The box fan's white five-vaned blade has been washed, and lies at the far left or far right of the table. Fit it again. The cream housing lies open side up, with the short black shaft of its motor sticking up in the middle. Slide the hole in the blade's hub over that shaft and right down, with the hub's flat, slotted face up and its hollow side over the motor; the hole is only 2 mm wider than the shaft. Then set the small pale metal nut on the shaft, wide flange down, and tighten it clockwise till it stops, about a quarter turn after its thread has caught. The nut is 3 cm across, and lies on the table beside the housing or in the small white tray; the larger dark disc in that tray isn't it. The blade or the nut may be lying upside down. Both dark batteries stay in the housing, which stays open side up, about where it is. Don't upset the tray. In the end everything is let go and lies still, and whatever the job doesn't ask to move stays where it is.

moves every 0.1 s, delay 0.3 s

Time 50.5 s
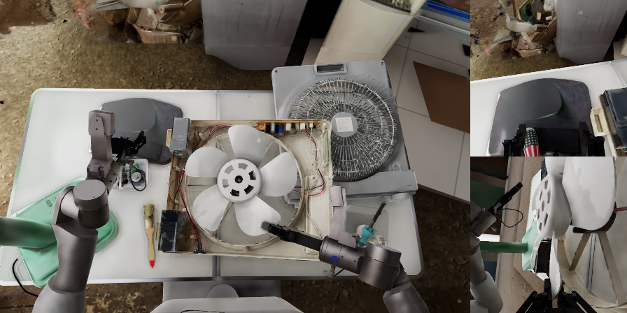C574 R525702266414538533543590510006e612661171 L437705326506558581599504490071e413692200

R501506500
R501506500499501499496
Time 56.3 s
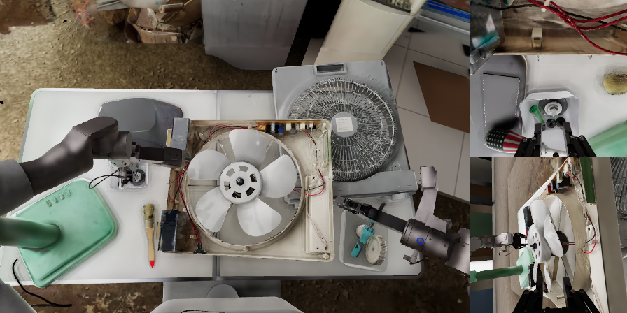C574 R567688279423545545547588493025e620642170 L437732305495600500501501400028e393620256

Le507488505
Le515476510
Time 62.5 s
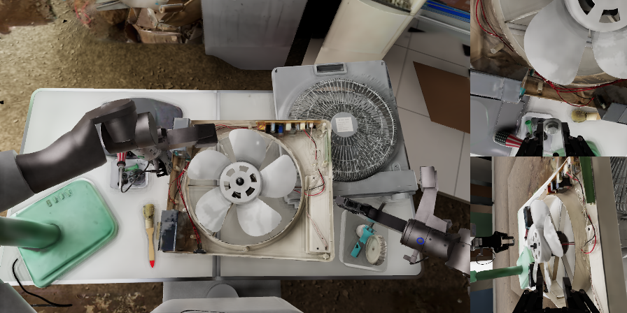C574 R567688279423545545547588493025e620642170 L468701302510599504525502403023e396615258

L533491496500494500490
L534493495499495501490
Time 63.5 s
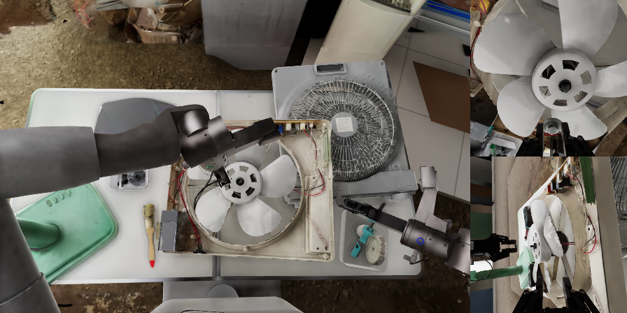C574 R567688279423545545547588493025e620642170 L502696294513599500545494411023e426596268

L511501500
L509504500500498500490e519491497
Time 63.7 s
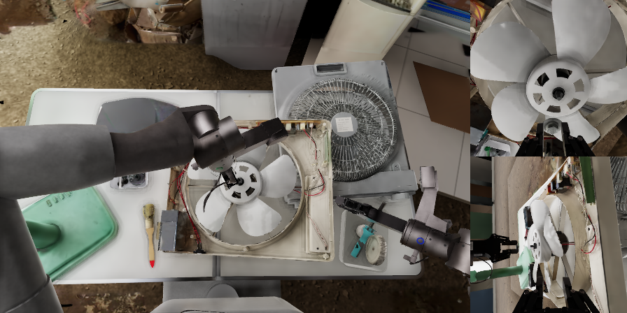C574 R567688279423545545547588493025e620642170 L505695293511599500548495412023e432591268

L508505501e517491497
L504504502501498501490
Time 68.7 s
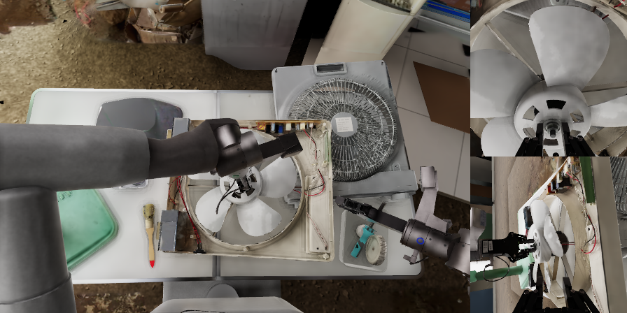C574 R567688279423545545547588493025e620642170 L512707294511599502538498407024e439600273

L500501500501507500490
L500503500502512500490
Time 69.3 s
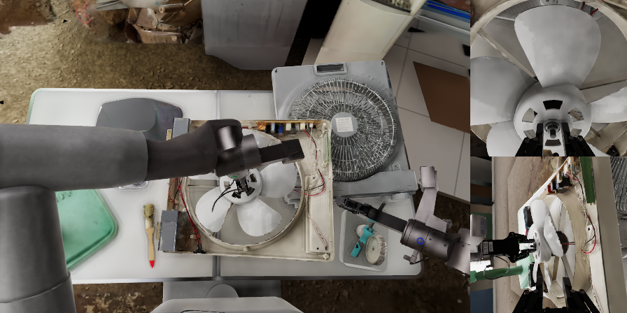C574 R567688279423545545547588493025e620642170 L512707294511599503519500402024e439600273

L499499501504520501490
L499501500504519501490e505490496
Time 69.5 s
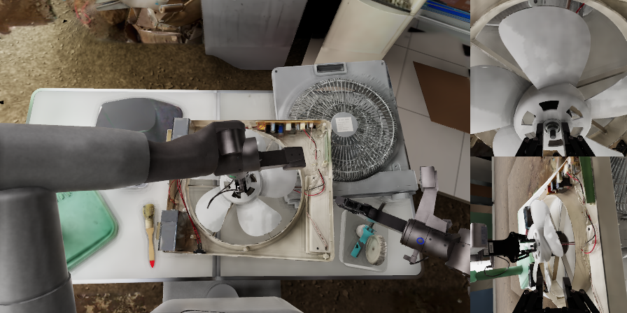C574 R568688279423545545547588493025e620642170 L512707293511599503511502401024e439599272

L500503500503518501490
L499502500503518501490
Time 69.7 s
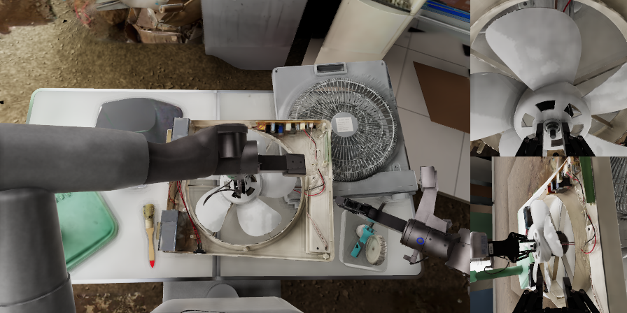C574 R568688279423545545547588493025e620642170 L512707293511599504496505400024e439598272

L499500501504517501490
L499498500504517501490e497497498
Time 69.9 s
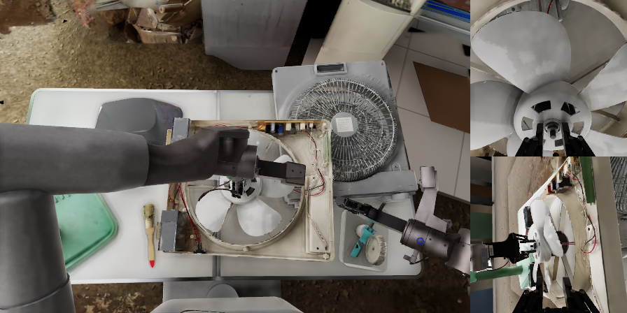C574 R568688279423545545547588493025e620642170 L512707293511599505483507402024e440596271

L499497500503518501490e495499499
L500499500502517501490
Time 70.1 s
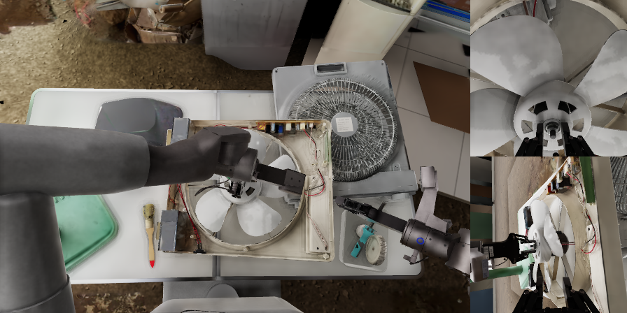C574 R568688279423545545547588493025e620642170 L512707293511599506467510406024e440594270

L500501501503517501490
L500503501504517501490
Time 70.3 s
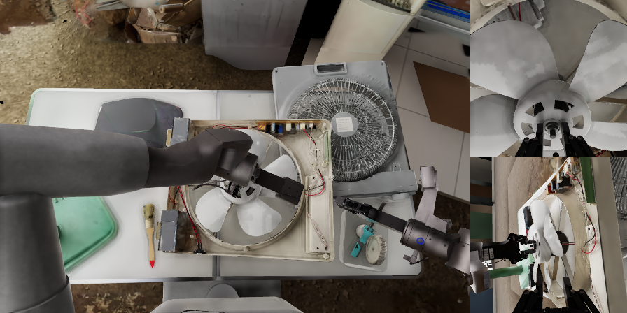C574 R568688279423545545547588493025e620642170 L512707293511599507458511410024e440594270

L500503502504517500490e495505502
L500503502503518500490e492508503
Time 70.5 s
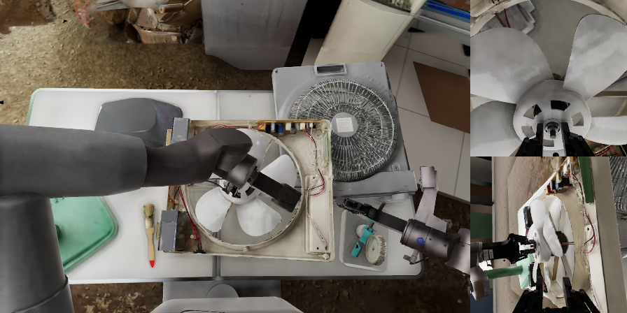C574 R568688279423545545547588493025e620642170 L512707293512599507444513418024e440593269

L500500501503517500490
L500500500500500500490
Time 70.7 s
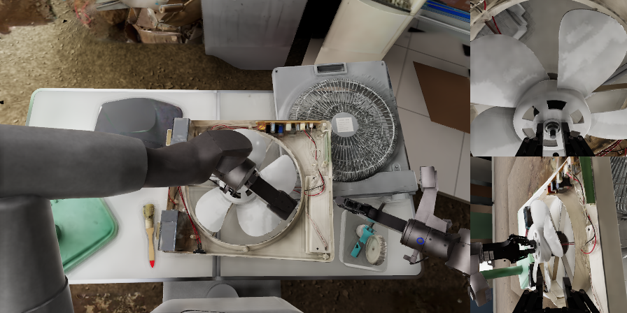C574 R568688279423545545547588493025e620642170 L512707293512599508436514425024e440593270

L500500500500500500490
L500500500501504500490
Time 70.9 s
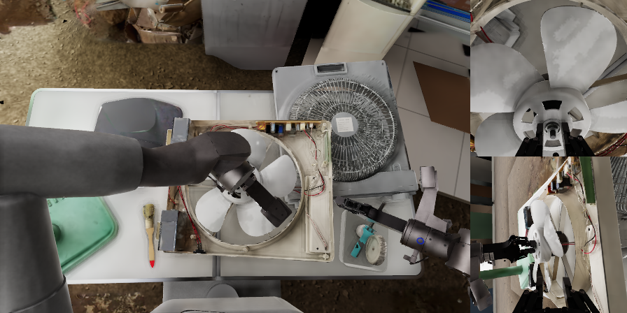C574 R568688279423545545547588493025e620642170 L512707293513599508427515434024e438594270

hold
hold
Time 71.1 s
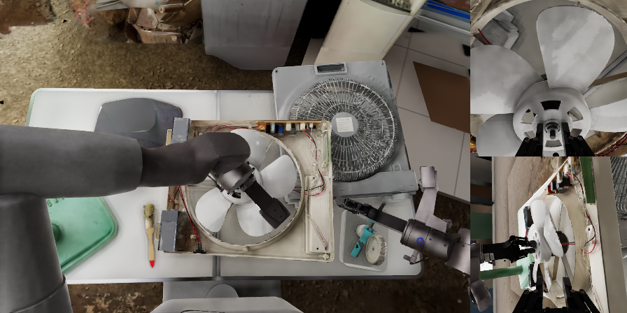C574 R568688279423545545547588493025e620642170 L512707293513599508428515432024e438593270

hold
hold
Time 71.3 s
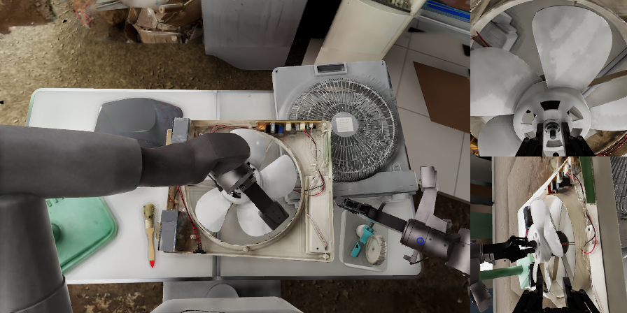C574 R568688279423545545547588493025e620642170 L512707293513599508427515434024e438593270

L500500500500503500490
L500502500501505500490
L500503501501506500490
L500500500500500500490
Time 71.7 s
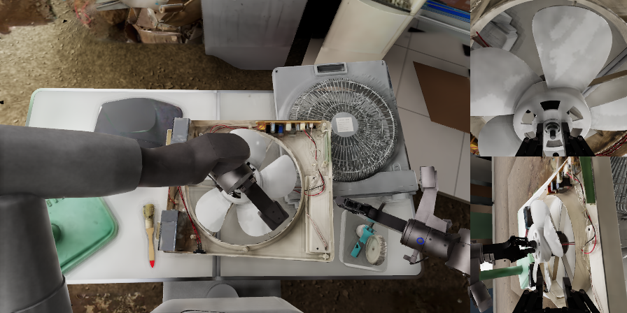C574 R568688279423545545547588493025e620642170 L512707293514599508426516435024e438593270

L500500500500500500490
hold
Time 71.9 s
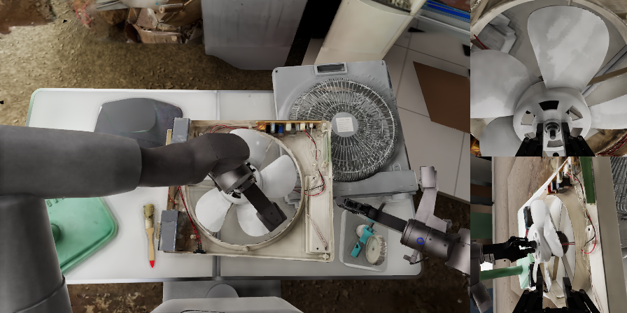C574 R568688279423545545547588493025e620642170 L512707293514599508423516438024e438593269

L499499500
L500500500
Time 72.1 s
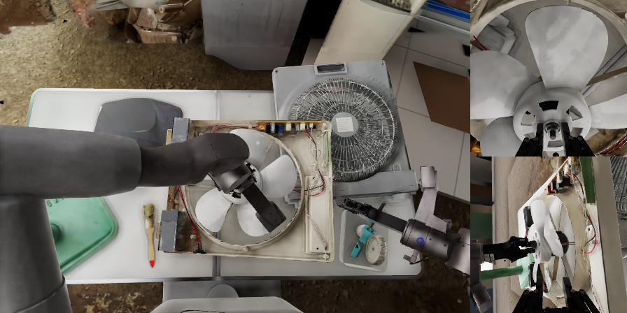C574 R568688279423545545547588493025e620642170 L512707293514599508423516438024e438593269

L500500500
hold
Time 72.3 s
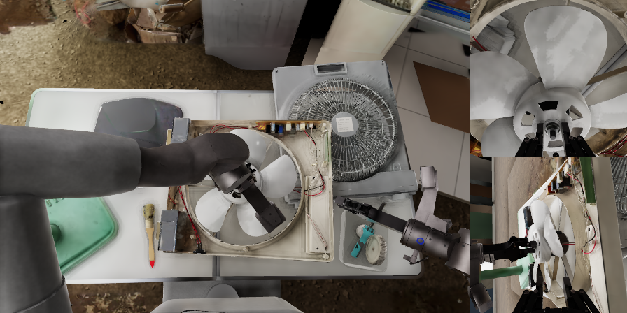C574 R568688279423545545547588493025e620642170 L512707293514599508423516438024e438593269

L500500500500500500519
L500500500500500500519
L500500500500500500516
hold
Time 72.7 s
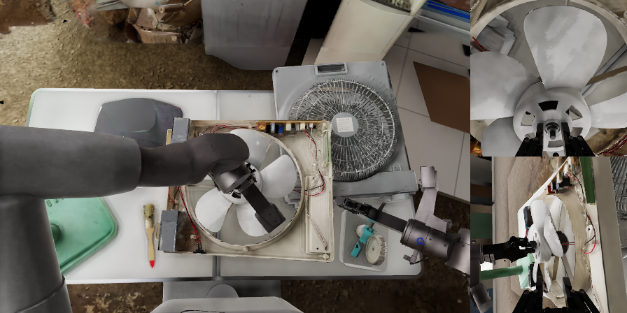C574 R568688279423545545547588493025e620642170 L512707293514599508423516438032e438593269

hold
hold
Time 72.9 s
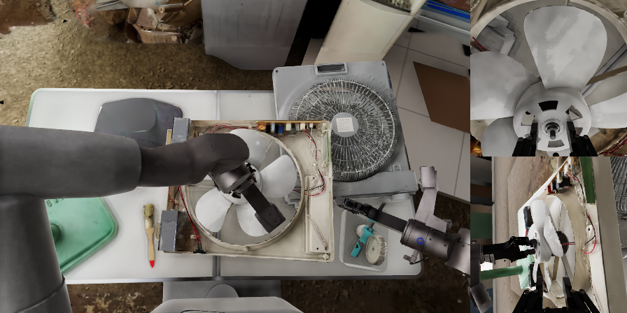C574 R568688279423545545547588493025e620642170 L512707293514599508423516438041e438593269

hold
L498489499
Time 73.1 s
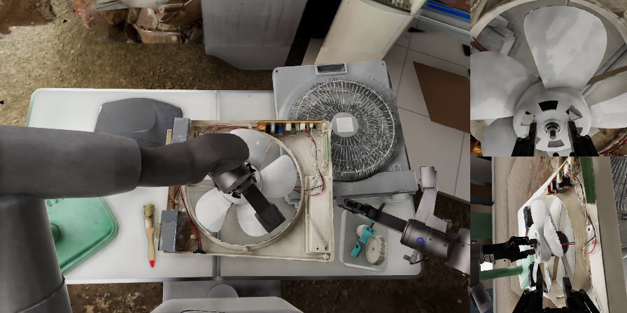C574 R568688279423545545547588493025e620642170 L511707293514599508423516438042e438592269

L495478499
L490470498
L484469496
L480472495e472488485
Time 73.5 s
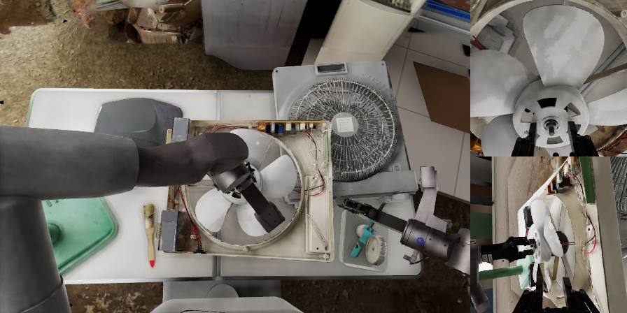C574 R568688279423545545547588493025e620642170 L511703293514599508423516438042e436590268

L479476494e472491485
L483481494
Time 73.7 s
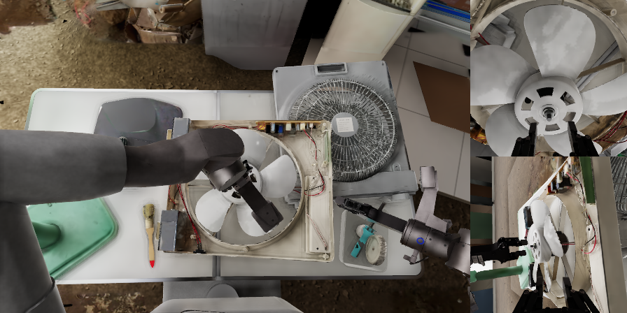C574 R568688279423545545547588493025e620642170 L506696292514599508423516438042e431586264

L486484496
L492491498
